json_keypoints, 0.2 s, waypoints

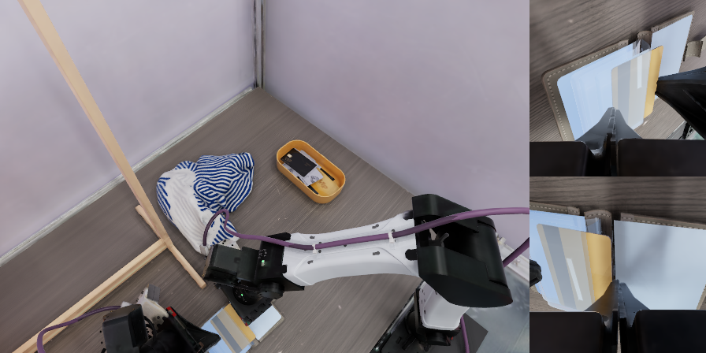R 269 -63 23, 20 25 -95, -7 -96 -27, 0. L 287 9 31, 7 -67 -74, -7 -74 66, 0. Camera 148 6 759, 38 -39 -84, -71 -70 0
{"right": {"points": [245.0, -93.4, 137.0, 269.7, -53.7, 26.0, 268.4, -72.9, 20.6]}, "left": {"points": [278.6, 89.3, 119.9, 286.8, 1.7, 37.7, 288.1, 16.6, 24.4]}}

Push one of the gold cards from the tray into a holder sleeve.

{"right": {"points": [248.6, -83.5, 138.7, 274.8, -43.3, 28.2, 273.4, -62.5, 22.7]}, "left": {"points": [275.8, 88.7, 117.8, 283.0, 5.1, 31.4, 284.2, 20.9, 18.6]}}
